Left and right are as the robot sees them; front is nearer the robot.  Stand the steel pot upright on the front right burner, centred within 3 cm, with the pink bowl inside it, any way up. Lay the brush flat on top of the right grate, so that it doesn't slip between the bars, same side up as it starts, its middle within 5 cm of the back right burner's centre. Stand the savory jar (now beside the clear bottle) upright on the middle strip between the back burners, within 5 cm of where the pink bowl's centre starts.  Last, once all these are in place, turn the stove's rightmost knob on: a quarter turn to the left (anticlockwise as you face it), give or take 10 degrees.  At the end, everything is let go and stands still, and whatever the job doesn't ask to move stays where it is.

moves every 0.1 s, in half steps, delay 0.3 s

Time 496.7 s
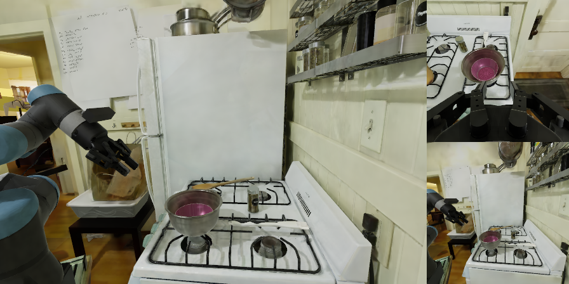C512 R440545387574567492489500401042

R498496501
hold
hold
R501502502
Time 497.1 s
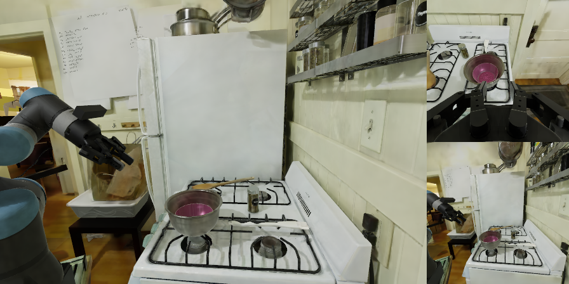C512 R438542388578562491489500401042

R505504506
R511510515
R516516523501500502500
R524524532
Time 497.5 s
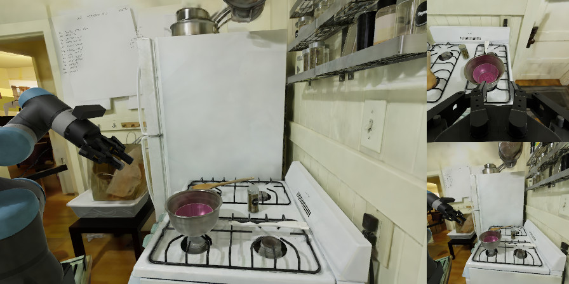C512 R438542388579561491489500401042

R528532542502502503500
R532542551
R536554560501502504500
R535566568
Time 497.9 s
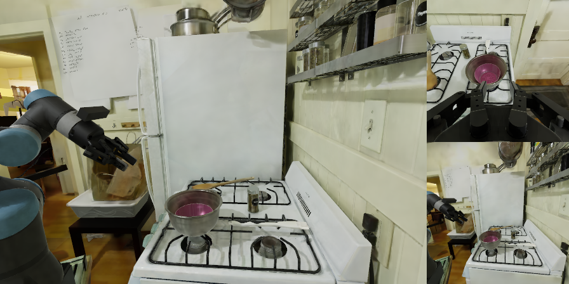C512 R439544390578562492489500401042

R534578574501500504500
R529592578
R523604580501502504500
R513616579
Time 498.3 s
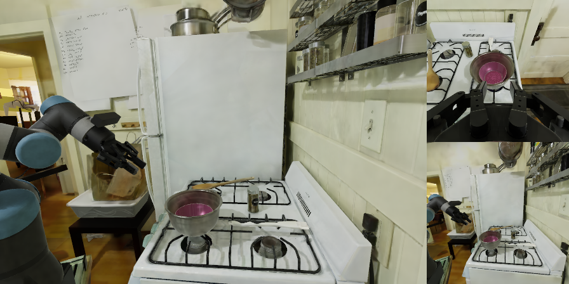C512 R444551399577563491488500401042

R505626578
R496636572
R486642565
R474648556
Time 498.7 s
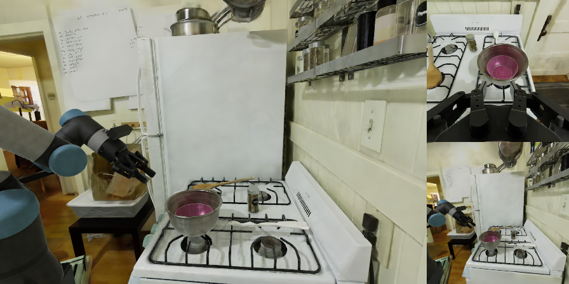C512 R447562407576564491488501401042

R466650545
R458650533
R452648523
R447642512499500498500
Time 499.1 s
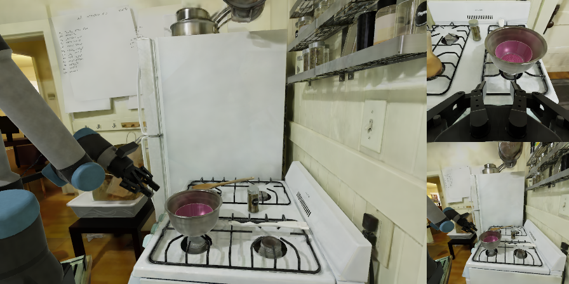C512 R445581416576565491488501401042

R443636500
R441626491498498497500
R443616482
R446604477499498496500
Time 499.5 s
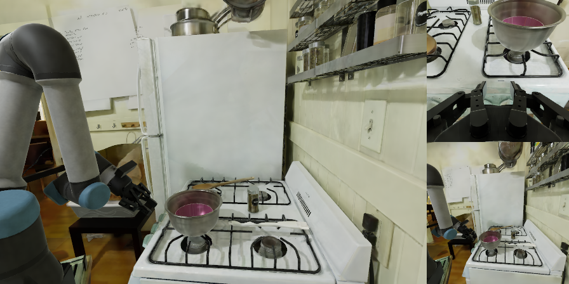C512 R440596419576564491488500401042

R450590472
R457576472
R463562473499498496500
R471548477
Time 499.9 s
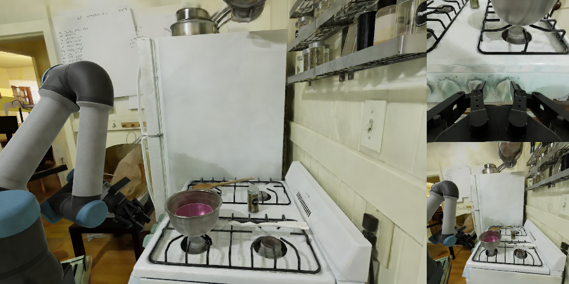C512 R432612417577563491489500401042

R480534483
R486522488
R492514493
R496508495
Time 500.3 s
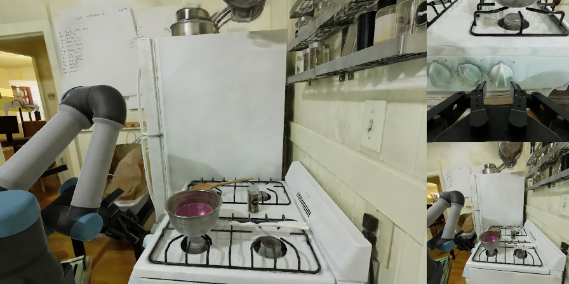C512 R428619414578562491489500401042

R499504498
hold
hold
hold
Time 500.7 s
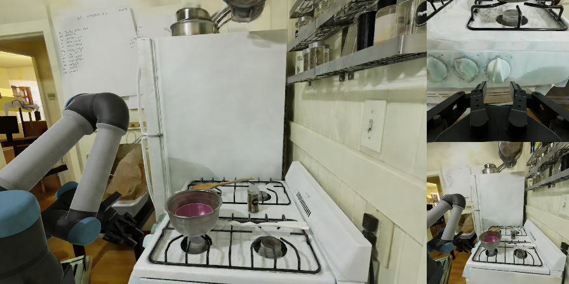C512 R427621413578561492489500401042

R507504500
R514506499
R519508499
R522510499
R522510499
R522508499
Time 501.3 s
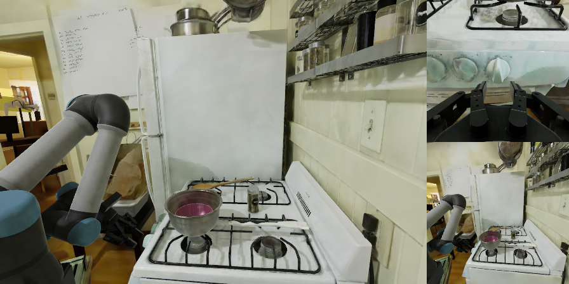C512 R428621413578561491489500401042

R520508500
R517506500
R514506502
R510504503501500502484
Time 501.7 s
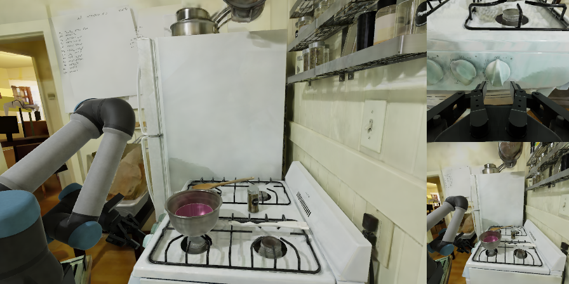C512 R430622412578561491489500401042

R507502502501500502484
R504502502500500500484
hold
R503500500502500499493
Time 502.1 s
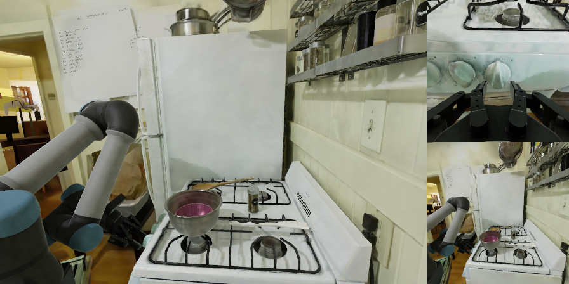C512 R432623412578562491490500401042

hold
hold
hold
hold
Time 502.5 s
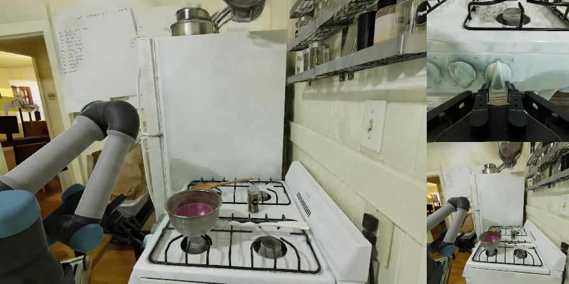C512 R432623412578562492490500401026

hold
hold
hold
R499500498484494502500
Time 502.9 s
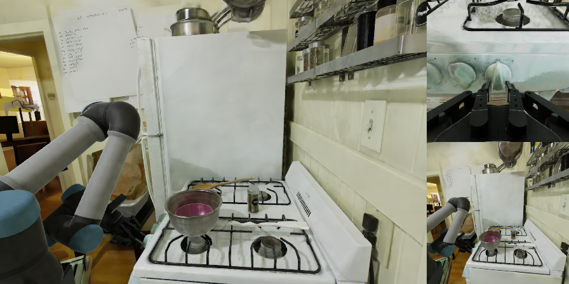C512 R432623412579561492489500401026

R499500498471488504500
R499500496456482505500
R499498496448480506500
R499496496443476507500
R499496496442476505500
